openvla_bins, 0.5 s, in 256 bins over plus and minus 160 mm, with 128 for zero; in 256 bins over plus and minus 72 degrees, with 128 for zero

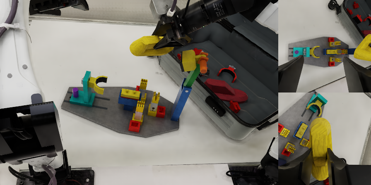R 43 -132 640, -85 32 41, -29 -95 15, 24. L -160 -199 574, 29 -21 93, 94 -10 -31, 70. Camera 710, 13 -64 -76

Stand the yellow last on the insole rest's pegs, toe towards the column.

79 159 172 89 165 148 0 114 139 147 133 131 148 207
